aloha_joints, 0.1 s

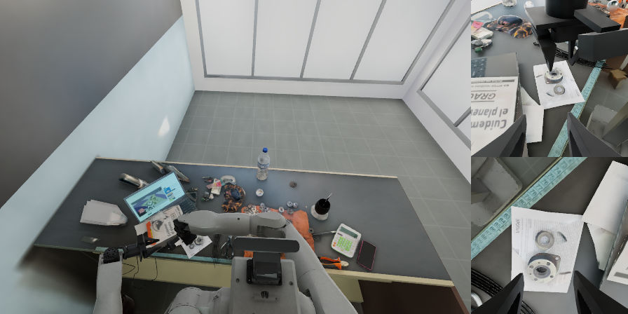R joints -67 12 90 79 21 -43 88, 357 358 95, -2 3 -100, 67 74 1, 44. L joints -43 40 46 -106 32 4 83, 311 497 146, 44 -81 -38, -88 -47 0, 38. Camera -67 67 1247, 67 4 -74, 5 -100 -1
[-0.747, 0.692, 0.805, -1.849, 0.563, 0.062, 1.457, 0.42, -1.171, 0.214, 1.574, 1.374, 0.367, -0.753, 1.538, 0.49]

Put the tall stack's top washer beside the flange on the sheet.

[-0.747, 0.692, 0.805, -1.849, 0.563, 0.062, 1.457, 0.43, -1.171, 0.214, 1.574, 1.374, 0.366, -0.754, 1.538, 0.51]
